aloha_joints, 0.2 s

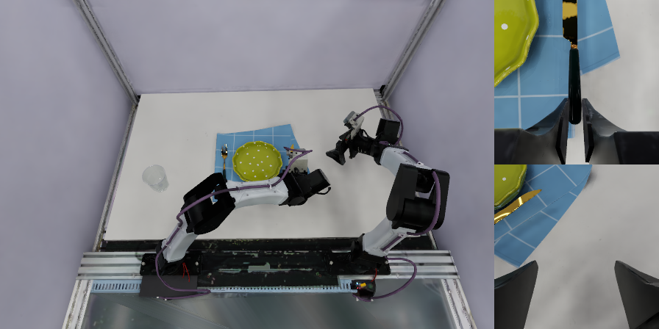R joints -14 95 54 -5 -54 -41, 402 -275 111, 59 69 -42, 77 -64 1, 88. L joints -67 124 91 -28 -41 -57, 273 -121 61, 75 -9 -66, -4 -99 10, 14. Camera -162 26 955, 50 3 -87, 0 -100 -3
[-1.174, 2.157, 1.594, -0.496, -0.718, -0.988, 0.16, -0.243, 1.664, 0.943, -0.081, -0.938, -0.719, 0.99]

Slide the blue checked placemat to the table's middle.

[-1.179, 2.184, 1.573, -0.436, -0.790, -1.007, 0.00, -0.249, 1.713, 0.979, -0.101, -1.020, -0.743, 1.00]
